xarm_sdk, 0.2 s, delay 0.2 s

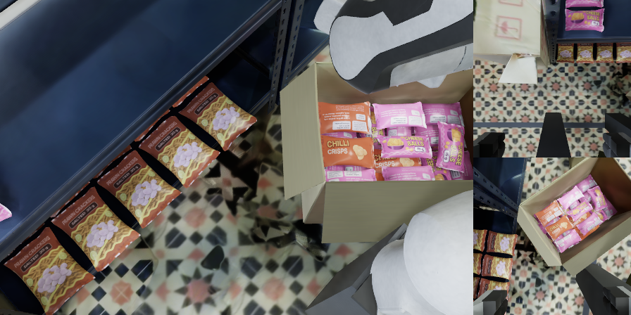R 268 -444 712, 2 -2 -100, -98 -18 -2, 78. L 329 272 868, 0 1 -100, 0 -100 -1, 78. Camera 139 -9 1316, 26 -28 -93, -73 -69 0
right.set_servo_cartesian([268.0, -444.1, 712.2, -178.8, -1.3, -79.6])
right.set_gripper_position(850)
left.set_servo_cartesian([329.1, 271.9, 867.9, -179.5, 0.1, 0.0])
left.set_gripper_position(850)

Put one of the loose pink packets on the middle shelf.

right.set_servo_cartesian([226.3, -546.6, 598.5, -180.3, -0.4, -103.3])
